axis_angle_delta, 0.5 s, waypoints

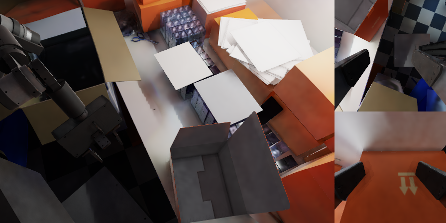R 392 -377 74, 39 51 -77, -80 60 0, 86. L 281 41 328, 1 -34 -94, -100 0 -1, 70. Camera 266 -227 958, 33 33 -89, 71 -70 0

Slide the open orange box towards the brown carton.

right position: 4.3 5.4 0.1; rotation: 0.32 -0.20 0.93 6.9
left position: 0.1 0.1 -0.3; rotation: 0.64 0.12 0.76 0.5; gripper: 7.0
